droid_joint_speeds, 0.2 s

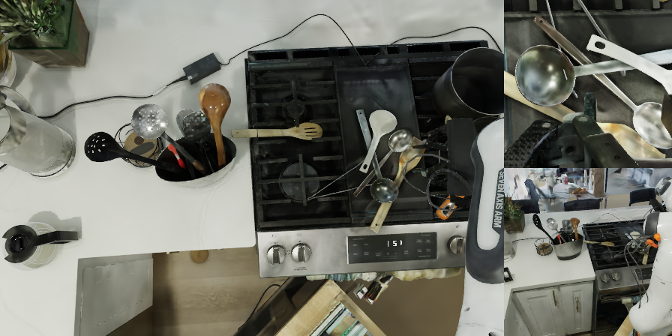R joints -33 11 -43 -98 33 100 50, 285 -531 192, 37 17 -91, 70 -70 15, 48. Camera 422 -114 942, 16 -15 -98, -69 -73 0

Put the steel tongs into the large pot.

[0.20, -0.26, 0.12, -0.27, -0.36, 0.19, 0.16, 0.44]
